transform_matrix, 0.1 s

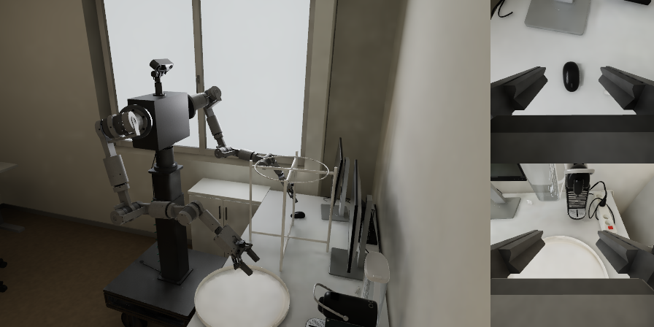R 748 -439 248, 73 2 -68, 2 -100 -2, 74. L 727 464 137, 48 18 -86, 35 -94 0, 74. Base. Camera 1101 -1477 1103, -33 88 -34, 94 35 0
right matrix: 0.678 0.017 0.735 0.748 0.001 -1.000 0.023 -0.439 0.735 -0.015 -0.678 0.248; gripper: 0.074
left matrix: 0.800 0.354 0.485 0.727 0.302 -0.935 0.183 0.464 0.518 0.000 -0.855 0.137; gripper: 0.074
base: 0.000 0.000 0.000

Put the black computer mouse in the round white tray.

right matrix: 0.679 0.017 0.734 0.748 0.000 -1.000 0.023 -0.439 0.734 -0.015 -0.679 0.248
left matrix: 0.803 0.403 0.439 0.732 0.351 -0.915 0.198 0.466 0.482 -0.005 -0.876 0.124
